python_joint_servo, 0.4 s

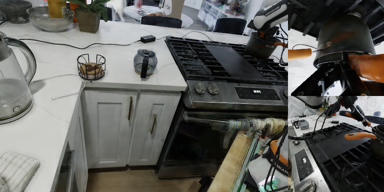R joints -35 17 -28 -102 -28 150 57, 331 -687 193, -6 -66 -75, 99 -10 1, 27. Camera 209 635 461, 45 -64 -62, -74 -66 14
arm.servo_j([-0.609, 0.298, -0.497, -1.788, -0.497, 2.611, 1.001])
arm.gripper.move(0.027)

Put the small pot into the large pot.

arm.servo_j([-0.617, 0.299, -0.485, -1.790, -0.495, 2.601, 1.000])
arm.gripper.move(0.000)
